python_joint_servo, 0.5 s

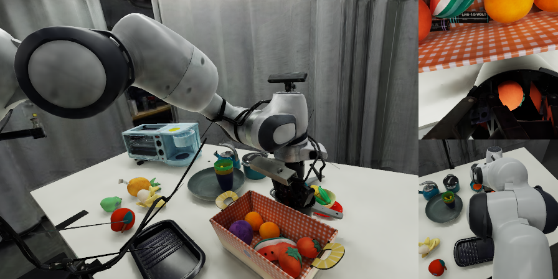R joints -23 53 4 -76 -4 130 1, 692 -256 57, -1 0 -100, 32 95 0, 43. Camera 175 -469 486, 67 67 -32, 66 -74 -15
arm.servo_j([-0.402, 0.931, 0.066, -1.324, -0.071, 2.264, 0.009])
arm.gripper.move(0.043)

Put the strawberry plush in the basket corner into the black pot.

arm.servo_j([-0.401, 0.889, 0.069, -1.345, -0.073, 2.241, 0.015])
